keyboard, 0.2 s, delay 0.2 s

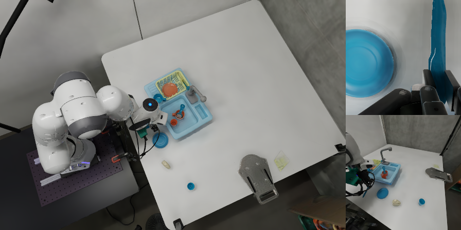R -130 1353 322, -9 99 -4, -52 -1 85, 16. Camera 1449, 0 96 27, 100 0 0

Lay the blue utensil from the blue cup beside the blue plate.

> f11 x16
